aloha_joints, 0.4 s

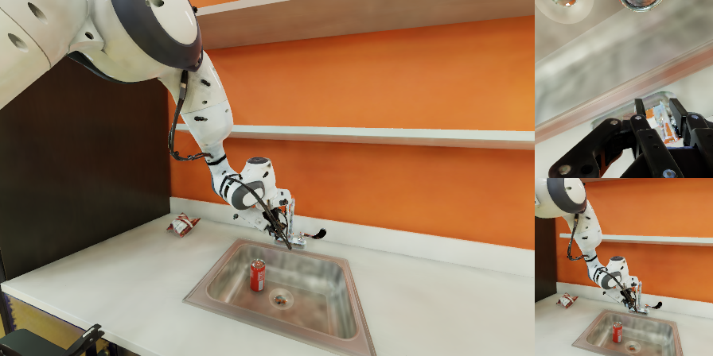R joints -7 35 -6 -116 25 176 -9, 664 -197 77, 40 -11 -91, 47 88 10, 30. Camera 18 -328 420, 95 26 -16, 27 -96 5
[-0.130, 0.605, -0.111, -2.031, 0.438, 3.063, -0.159, 0.35]

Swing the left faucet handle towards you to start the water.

[-0.122, 0.611, -0.123, -2.030, 0.425, 3.074, -0.133, 0.34]
